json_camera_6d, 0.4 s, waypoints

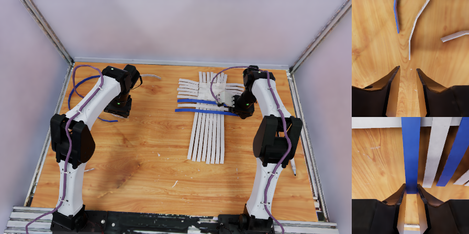R 298 -8 912, -14 46 87, 12 -87 48, 14. L -221 -18 880, -34 40 85, 1 -90 43, 25. Camera 855, 0 -41 -91
{"right": {"position": [0.298, -0.008, 0.912], "rotation": [-0.982, -0.176, -0.069, 0.122, -0.868, 0.481], "gripper": 0.014}, "left": {"position": [-0.221, -0.018, 0.880], "rotation": [-0.939, -0.155, -0.307, 0.008, -0.902, 0.432], "gripper": 0.025}}

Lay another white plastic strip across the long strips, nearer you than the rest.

{"right": {"position": [0.298, -0.012, 0.904], "rotation": [-0.982, -0.176, -0.068, 0.122, -0.865, 0.486], "gripper": 0.029}, "left": {"position": [-0.228, -0.011, 0.899], "rotation": [-0.940, -0.154, -0.306, 0.010, -0.905, 0.425], "gripper": 0.030}}
